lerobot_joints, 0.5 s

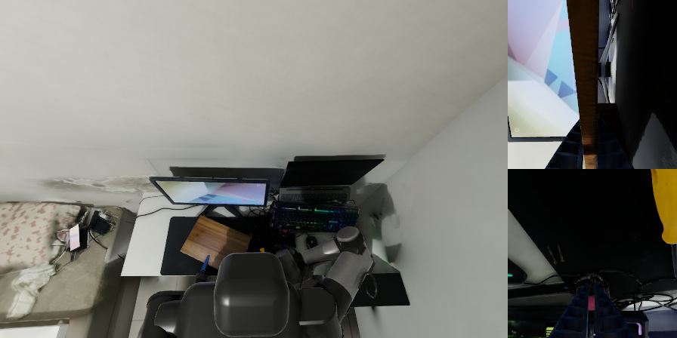R joints -63 -59 107 -136 166 -82 35, 263 -194 77, 43 -9 -90, 20 98 0, 6. L joints 27 29 -43 -79 -147 61 20, 211 192 77, 97 -23 -2, -2 0 -100, 11. Camera 76 -38 1239, 48 -1 -87, -2 -100 0
{"right_j1.pos": -62.9, "right_j2.pos": -59.0, "right_j3.pos": 106.7, "right_j4.pos": -136.4, "right_j5.pos": 165.9, "right_j6.pos": -82.3, "right_j7.pos": 35.3, "right_grip.pos": 6, "left_j1.pos": 27.2, "left_j2.pos": 28.6, "left_j3.pos": -43.0, "left_j4.pos": -79.0, "left_j5.pos": -147.0, "left_j6.pos": 61.4, "left_j7.pos": 20.0, "left_grip.pos": 11}

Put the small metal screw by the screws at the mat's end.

{"right_j1.pos": -56.0, "right_j2.pos": -61.7, "right_j3.pos": 105.2, "right_j4.pos": -135.7, "right_j5.pos": 172.9, "right_j6.pos": -81.8, "right_j7.pos": 33.8, "right_grip.pos": 0, "left_j1.pos": 26.9, "left_j2.pos": 29.9, "left_j3.pos": -43.3, "left_j4.pos": -79.5, "left_j5.pos": -147.5, "left_j6.pos": 61.7, "left_j7.pos": 19.2, "left_grip.pos": 0}
